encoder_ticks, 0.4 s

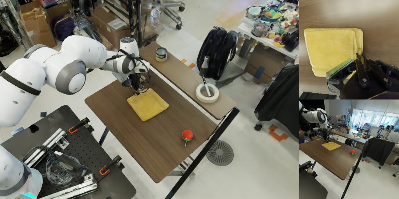R joints 16 65 1 -73 -15 134 31, 683 179 20, -1 -18 -98, 6 98 -18, 9. Camera 217 -528 1094, 37 47 -80, 78 -62 0
2235,2790,2056,1212,1874,3572,2396,9

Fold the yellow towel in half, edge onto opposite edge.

2233,2791,2057,1211,1874,3580,2391,0
